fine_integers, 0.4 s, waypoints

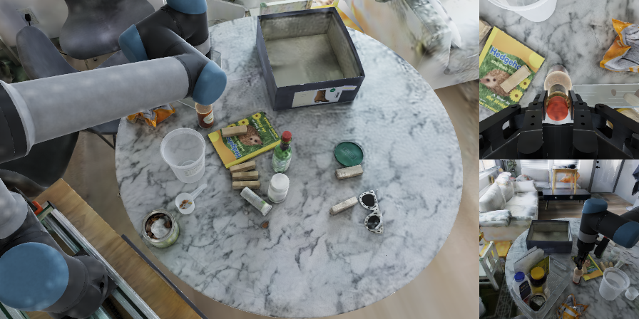R 560 107 160, 0 0 -100, -21 98 0, 26. Camera 193 -356 885, 34 30 -89, 66 -75 0
56002,10695,15998,3310,-31217,-51,2581

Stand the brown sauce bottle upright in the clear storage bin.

58979,9717,27547,3309,-31230,-48,2
